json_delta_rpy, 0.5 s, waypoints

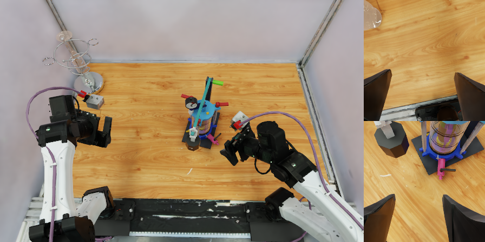R 192 -135 186, 56 65 -51, 75 -66 -3, 65. L 216 324 201, 56 -14 -82, -25 -97 0, 82. Camera -163 7 962, 50 3 -86, 2 -100 -2

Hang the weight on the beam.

{"right": {"position": {"x": 1.7, "y": -95.0, "z": 5.0}, "rotation": {"roll": -17.8, "pitch": 13.7, "yaw": -28.7}, "grip": 0.70}, "left": {"position": {"x": -0.1, "y": -0.4, "z": -0.1}, "rotation": {"roll": 0.0, "pitch": 0.2, "yaw": 0.0}, "grip": 0.89}}
